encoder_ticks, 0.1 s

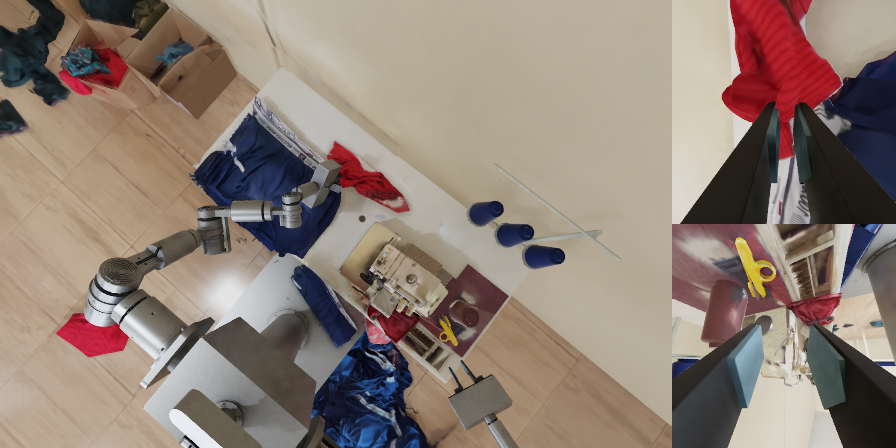R joints 113 -42 82 85 93 -80 -63, 357 -476 149, 31 70 -65, -92 40 -1, 34. L joints -121 -90 144 -72 2 63 29, 609 214 63, 62 -11 -78, -79 -12 -61, 10. Camera 369 26 1308, 9 7 -99, 63 -78 0
3329,1570,2984,3019,3106,1137,1334,34,667,1021,3686,1232,2073,2761,2378,10

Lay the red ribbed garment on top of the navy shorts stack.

3329,1570,2984,3019,3106,1137,1334,33,685,1047,3686,1191,2075,2767,2382,0
